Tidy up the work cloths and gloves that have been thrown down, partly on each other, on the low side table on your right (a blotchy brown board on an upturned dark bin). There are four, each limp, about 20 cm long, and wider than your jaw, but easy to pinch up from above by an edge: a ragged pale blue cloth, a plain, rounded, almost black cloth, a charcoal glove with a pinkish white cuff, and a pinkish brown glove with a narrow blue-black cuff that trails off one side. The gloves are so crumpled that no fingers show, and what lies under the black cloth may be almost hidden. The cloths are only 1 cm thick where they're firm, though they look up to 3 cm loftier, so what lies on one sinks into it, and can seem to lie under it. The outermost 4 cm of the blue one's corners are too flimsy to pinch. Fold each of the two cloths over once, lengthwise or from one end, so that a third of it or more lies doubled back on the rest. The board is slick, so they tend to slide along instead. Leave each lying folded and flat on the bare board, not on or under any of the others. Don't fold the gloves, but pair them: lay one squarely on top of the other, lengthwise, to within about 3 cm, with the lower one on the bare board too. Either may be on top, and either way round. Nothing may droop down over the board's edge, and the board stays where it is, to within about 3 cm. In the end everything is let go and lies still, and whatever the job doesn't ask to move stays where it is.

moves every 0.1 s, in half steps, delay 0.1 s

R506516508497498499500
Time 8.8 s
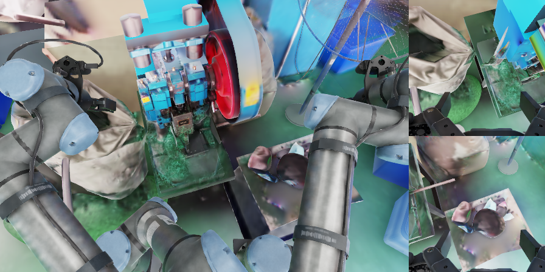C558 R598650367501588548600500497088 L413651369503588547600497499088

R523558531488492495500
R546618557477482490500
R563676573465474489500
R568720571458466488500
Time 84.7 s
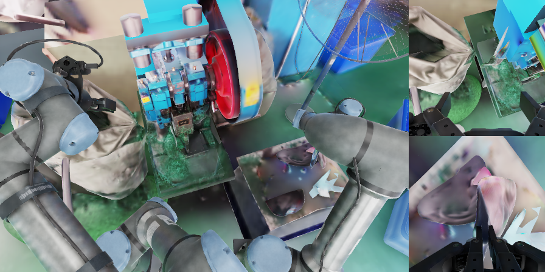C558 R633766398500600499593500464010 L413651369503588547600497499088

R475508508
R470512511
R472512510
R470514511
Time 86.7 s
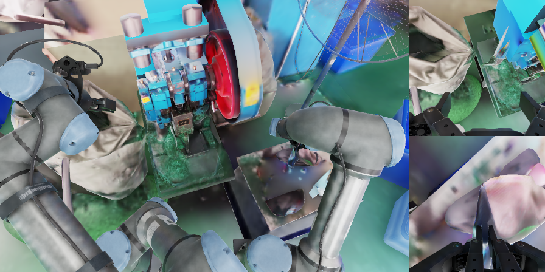C558 R612781406500600500593500464010 L413651369503588547600497499088

R486526503
R488522502
R488520502
R488518502
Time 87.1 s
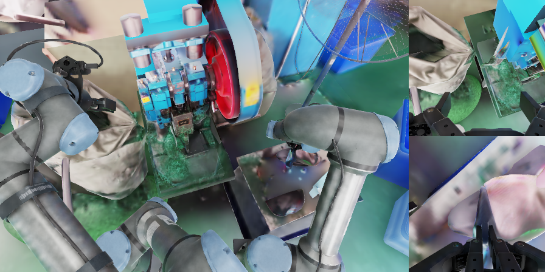C558 R610786407500600500593500464010 L413651369503588547600497499088

R492512502
R494512501
R496512500
R494514501
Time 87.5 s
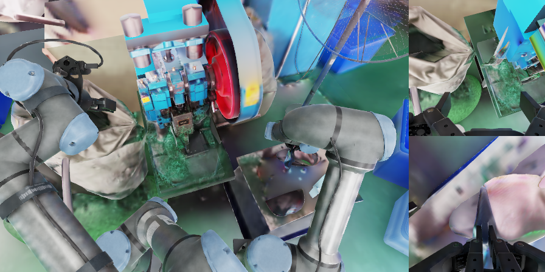C558 R609788407500600500593500464010 L413651369503588547600497499088

R495512503
R495512503
R496510502
R496510500
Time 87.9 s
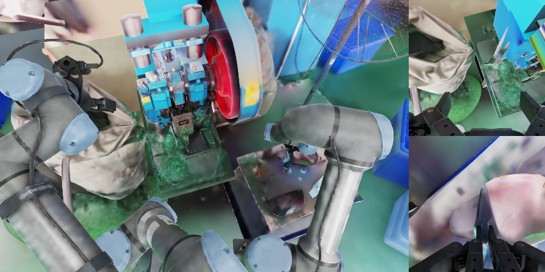C558 R608790407500600500593500464010 L413651369503588547600497499088

R496508500
R496508500
R496508500
R496508500
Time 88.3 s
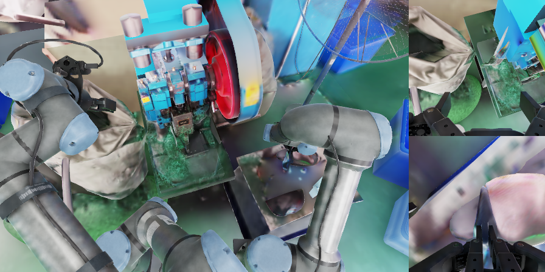C558 R608792408500600500593500464010 L413651369503588547600497499088

R496506502
R498504501
R498506501
R496506500
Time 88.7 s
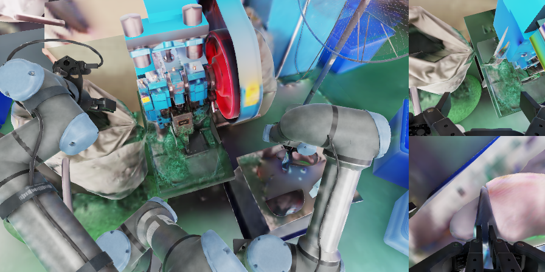C558 R608793408500600500593500464010 L413651369503588547600497499088

R496506500
R496506502
R497506499
R496506502
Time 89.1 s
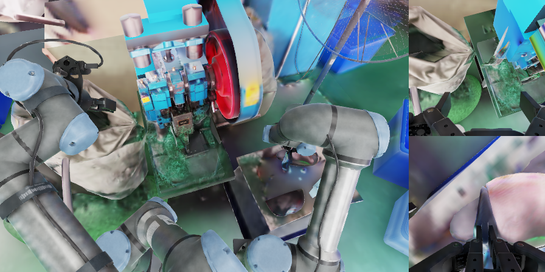C558 R607794408500600500593500464010 L413651369503588547600497499088

R496504500
R497504499
hold
hold
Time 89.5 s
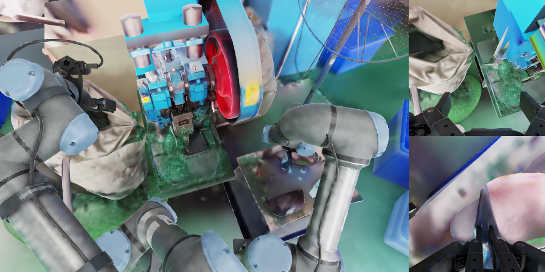C558 R607795408500600500593500464010 L413651369503588547600497499088

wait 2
R498498501500498500535
R498496501500498500535
R500484500500500500535
R500472500500500500523
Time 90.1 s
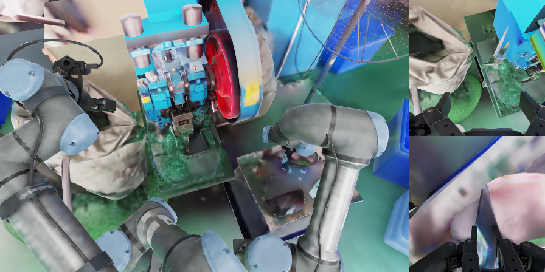C558 R607794408500600499594500465034 L413651369503588547600497499088

R506432486500500500510
R510402472
R520384451
R524390438
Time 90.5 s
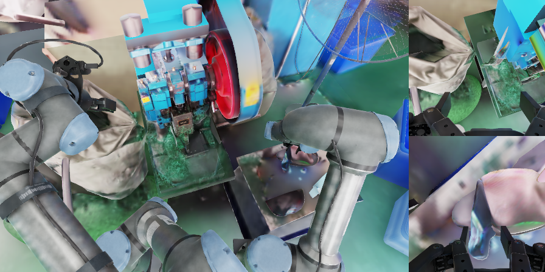C558 R608782404500600499594500465044 L413651369503588547600497499088

R528394427
R528396427
R528398427
R529398426
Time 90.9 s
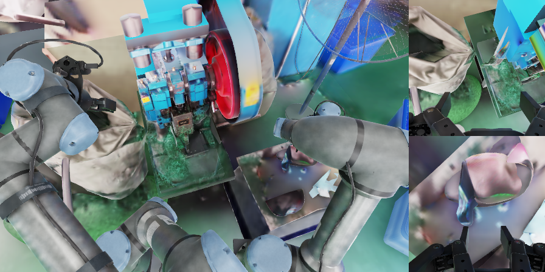C558 R612763391500600499594500465044 L413651369503588547600497499088

R528398424
R528398424
R528398424
R528398424
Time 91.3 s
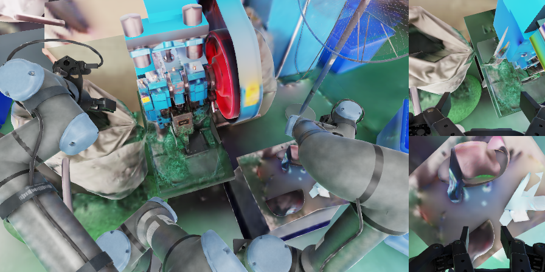C558 R618742376500600499594500465044 L413651369503588547600497499088

R528400424
R527400423
R528398424
R528396424
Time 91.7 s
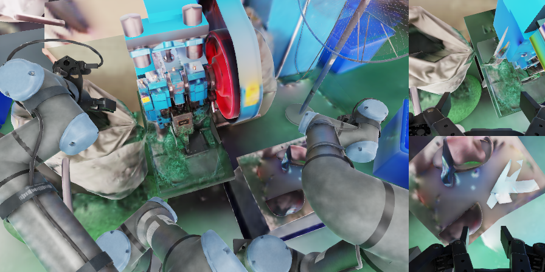C558 R622726363500600499594500465044 L413651369503588547600497499088

R519434454
R508472480
hold
hold
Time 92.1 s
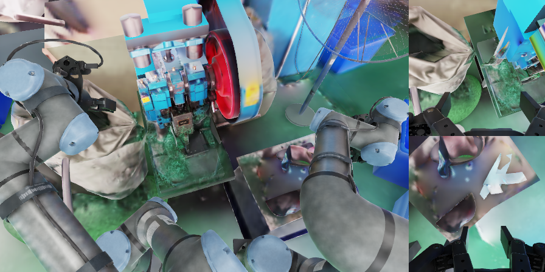C558 R625716356500600499594500465044 L413651369503588547600497499088

hold
hold
hold
hold
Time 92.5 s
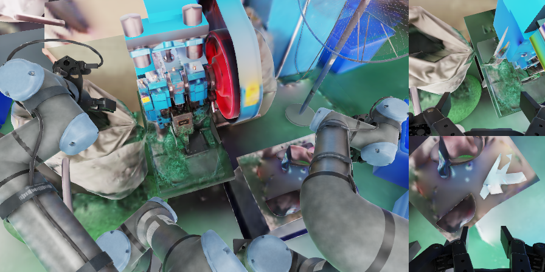C558 R625716356500600499594500465044 L413651369503588547600497499088

hold
hold
hold
hold
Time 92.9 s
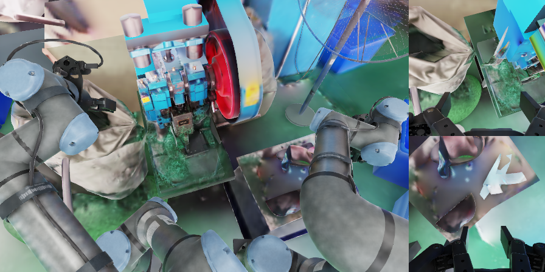C558 R625716356500600500594500465044 L413651369503588547600497499088

hold
hold
hold
hold
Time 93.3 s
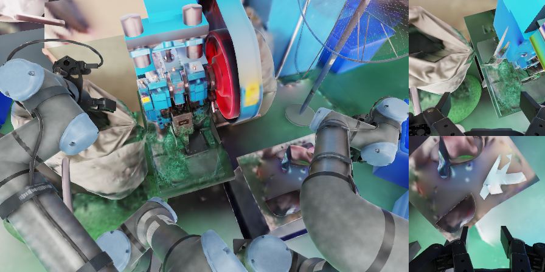C558 R625716356500600500594500465044 L413651369503588547600497499088

done
